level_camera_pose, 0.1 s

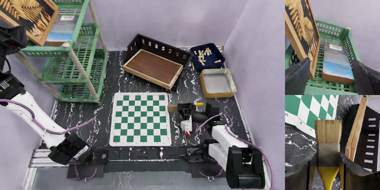R 189 863 413, -87 33 37, -15 -89 44, 37. L -436 381 478, -2 -25 97, 95 -31 -6, 69. Camera 948, -1 86 50, 100 2 0
R547716353413533537485411544037 L391595369498475597595469494069

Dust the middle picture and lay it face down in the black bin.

R547716353413533537485411544000 L384596372493479597592462498070
